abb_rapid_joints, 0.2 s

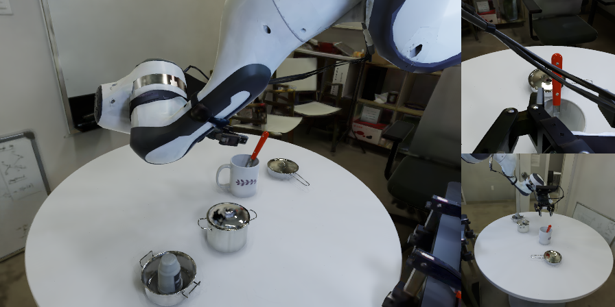R joints 22 74 -11 -52 -43 81 -44, 649 -28 182, -27 -89 -37, -95 30 -2, 60. Camera 241 534 488, 54 -71 -46, -78 -62 5
MoveAbsJ [22.4,74.4,-10.5,-52.1,-43.3,81.2,-44.3], vmax, fine, tool0;
g_MoveTo 60.4;

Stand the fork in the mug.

MoveAbsJ [22.2,73.1,-10.6,-52.0,-43.8,80.3,-46.9], vmax, fine, tool0;
g_MoveTo 87.5;
